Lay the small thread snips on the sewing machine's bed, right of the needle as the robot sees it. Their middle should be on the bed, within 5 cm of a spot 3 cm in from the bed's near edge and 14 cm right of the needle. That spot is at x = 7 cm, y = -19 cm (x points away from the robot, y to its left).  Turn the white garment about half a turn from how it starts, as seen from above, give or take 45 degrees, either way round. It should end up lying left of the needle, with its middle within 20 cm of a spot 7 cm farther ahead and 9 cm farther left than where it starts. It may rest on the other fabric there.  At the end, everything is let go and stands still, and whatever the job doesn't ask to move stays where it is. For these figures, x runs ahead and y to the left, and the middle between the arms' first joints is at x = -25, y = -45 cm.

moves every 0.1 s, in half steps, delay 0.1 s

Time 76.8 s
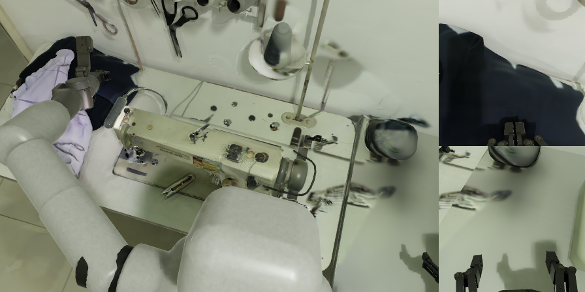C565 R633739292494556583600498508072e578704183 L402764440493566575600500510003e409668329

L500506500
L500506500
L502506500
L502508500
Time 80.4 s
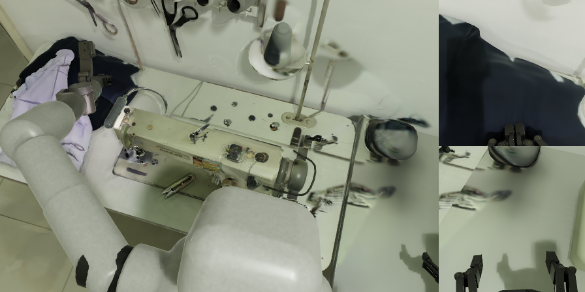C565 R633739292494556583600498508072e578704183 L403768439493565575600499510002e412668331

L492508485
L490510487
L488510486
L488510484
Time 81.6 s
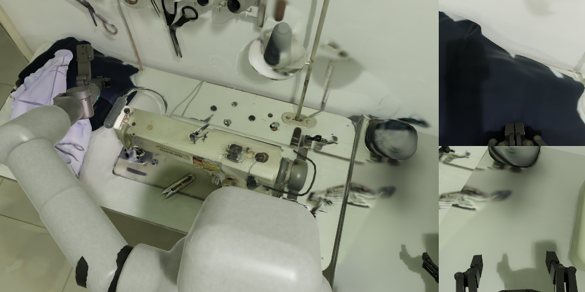C565 R633739292494556583600498508072e578704183 L402768436494565576600499509002e408668329

L487516480
L487516482
L488516484
L488516484
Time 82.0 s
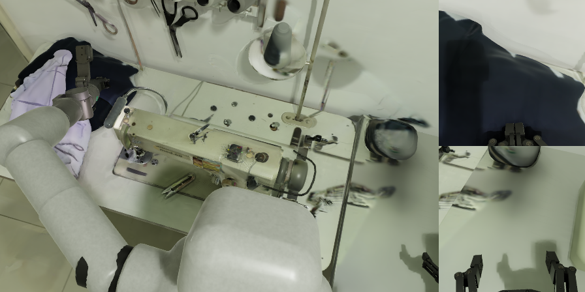C565 R633739292494556583600498508072e578704183 L402768436494564576600499510002e408668328

L490518483
L490518483
L488518484
L490518483
L490518483
L490520483
L490520483
L490520483494500503505
L490520483494500501505
L487518480494498501505
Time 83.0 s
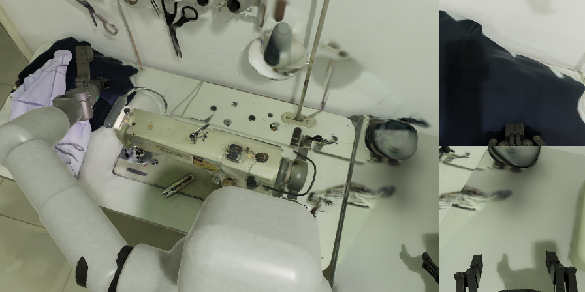C565 R633739292494556583600498508072e578704183 L402768436494564576600498509001e408668328

L483518478494498503505
L485520478494500503505
L483520476494500503505
L480520474494498503505
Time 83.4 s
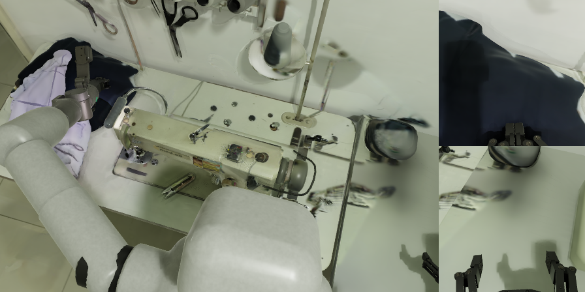C565 R633739292494556583600498508072e578704183 L401768435494564577600499509001e408668328

L480522474494498501500
L480522474494498501500
L480522474494498503500
L480522473492498503500
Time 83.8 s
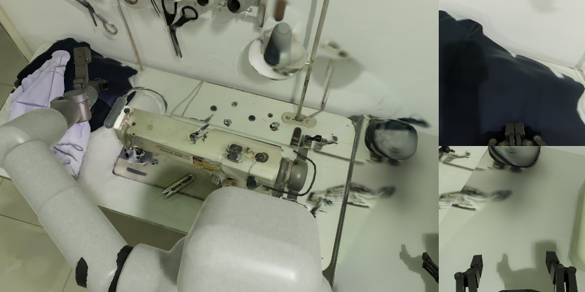C565 R633739292494556583600498508072e578704183 L401768435494564577600498509002e407667328

L480522474492498503500
L480522474492498503500
L478522473492498503500
L478522473494498503500
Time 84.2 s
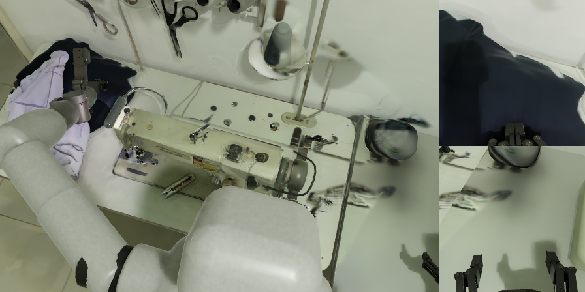C565 R633739292494556583600498508072e578704183 L400768434494564577600498509002e407667327

L480524473494498501500
L480524473492498501500
L480524473492498503500
L478524473492498503500
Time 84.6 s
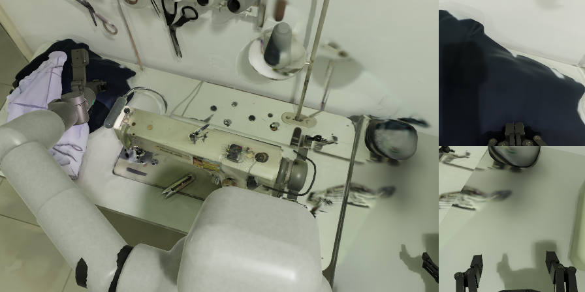C565 R633739292494556583600498508072e578704183 L399768433494564577600498509002e406667327

L480524473492498503500
L480524473492498503500
L480524474492498503500
L482524474492498503500
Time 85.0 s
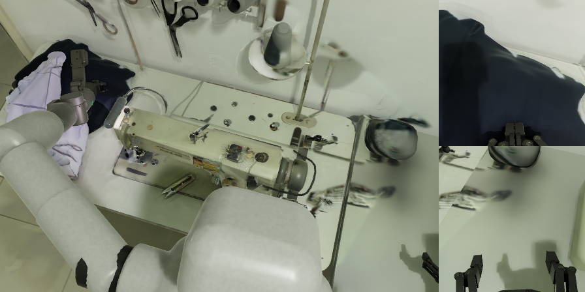C565 R633739292494556583600498508072e578704183 L399768433494564577600498509002e406667326

L483524476492498503500
L483524476492498503500
L483524476492498501500
L483524476492498501500
L483524476492498503500
L483524476492498503500
L483526476492498503500
L483526476492498503500
L483526476492498503500
L480524473492498503500
L479524469494498503500
L477524469492498503500
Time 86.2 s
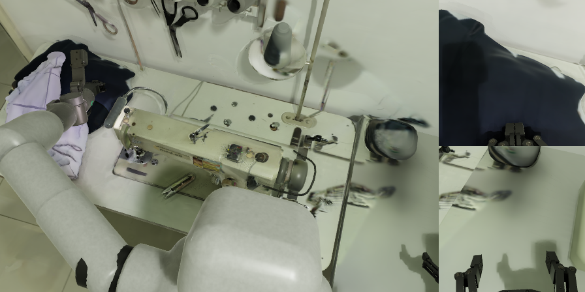C565 R633739292494556583600498508072e578704183 L398768432494563577600498509002e405667326

L477526469492498503500
L479524469492498501500
L477524469492498501500
L480524471492498503500
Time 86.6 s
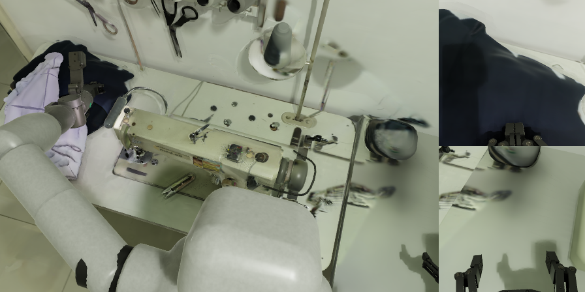C565 R633739292494556583600498508072e578704183 L397769431494563577600498509002e404667325

L482524470492498503500
L480524471492498503500
L480524471492498503500
L480524471492498503500
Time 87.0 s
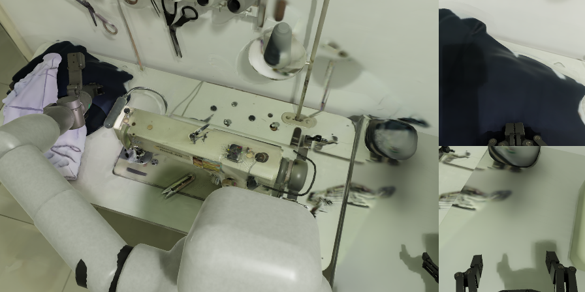C565 R633739292494556583600498508072e578704183 L397769430494563577600498509002e404667324

L479524469492498501500
L479524469492498501500
L480524471492498503500
L482524470492498503500
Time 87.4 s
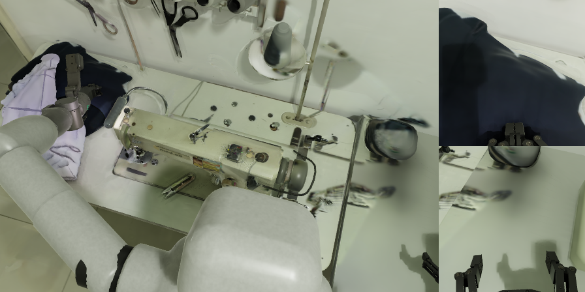C565 R633739292494556583600498508072e578704183 L396769429494563577600498509002e403666324

L482524472492498503500
L482524474492498501500
L484524474492498501500
L484524474492498503500
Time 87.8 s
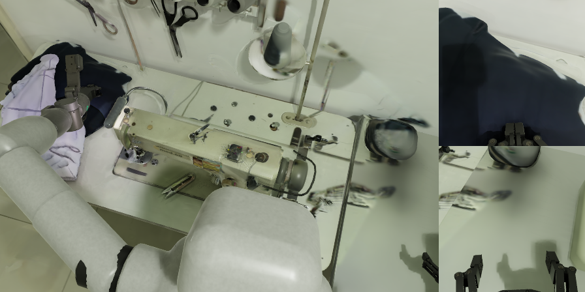C565 R633739292494556583600498508072e578704183 L396769429494563577600498509002e403666323

L485524476492498503500
L485524476492498503500
L485524476492498501500
L485524476492498501500
L485526476492498503500
L485526476492498503500
L485524476492498503500
L485524476492498503500
L485498476492498503500
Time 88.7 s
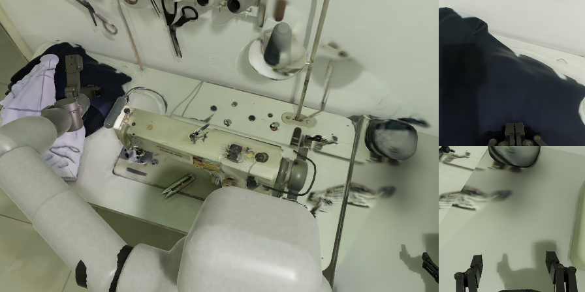C565 R633739292494556583600498508072e578704183 L396769429494564577600498509002e401665322

L484472474492498503500
L480430471490502503509
L485392480490506503508
L481378478491506505516
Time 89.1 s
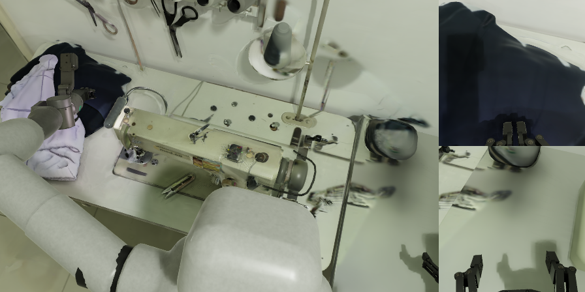C565 R633739292494556583600498508072e578704183 L391759421492571570600504507010e395662313

L482380474489508506512
L487400480492506503513
L492416489496504501508
L498452498500502498505
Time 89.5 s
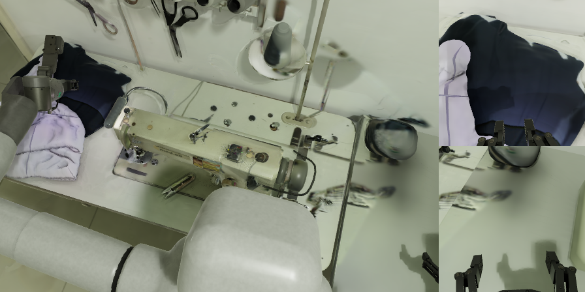C565 R633739292494556583600498508072e578704183 L387741414491578563599511500027e387665298

L501478508
L500496502
hold
L498496502
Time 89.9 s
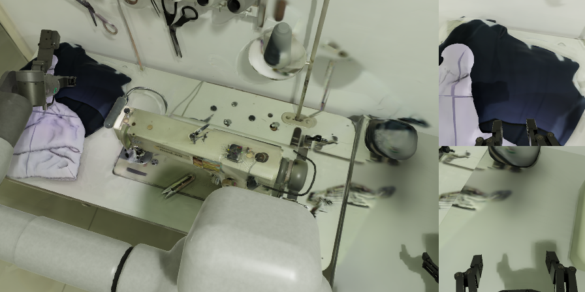C565 R633739292494556583600498508072e578704183 L388738415493577564600509500028e386668296

L498496502
hold
hold
hold
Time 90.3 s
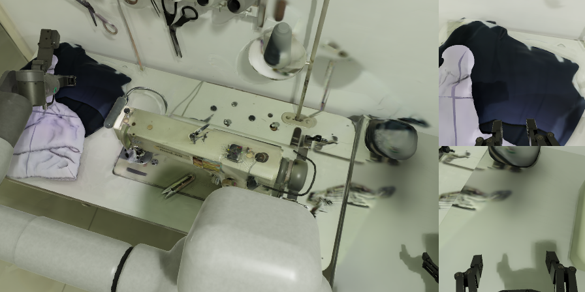C565 R633739292494556583600498508072e578704183 L388738415493576564600509501028e386668296

hold
hold
hold
hold
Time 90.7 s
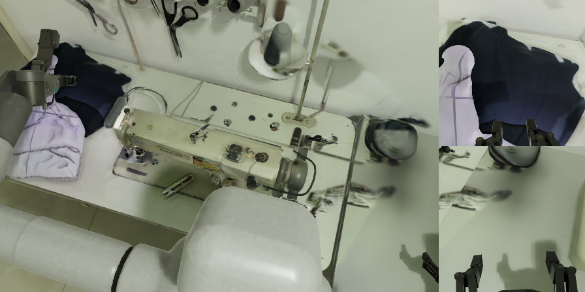C565 R633739292494556583600498508072e578704183 L388738415493576564600509501028e386668296

hold
hold
hold
hold
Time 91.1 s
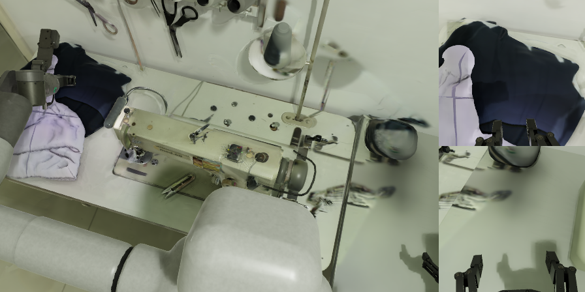C565 R633739292494556583600498508072e578704183 L388738415493576564600509501028e386668296

done
